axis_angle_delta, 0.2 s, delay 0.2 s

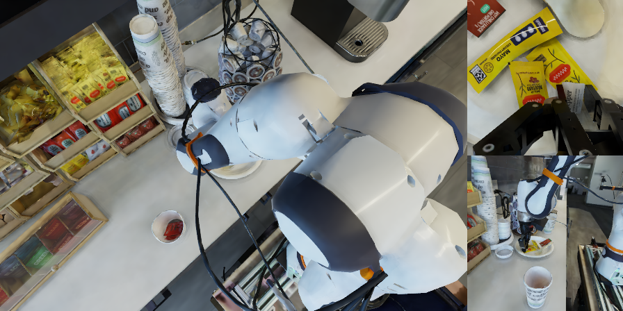R 454 -7 19, 1 4 -100, 4 100 4, 27. Camera 176 153 882, 23 -21 -95, -68 -74 0

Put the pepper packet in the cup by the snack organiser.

position: -0.3 0.0 -0.4; rotation: -0.13 0.99 0.00 0.6; gripper: 0.0
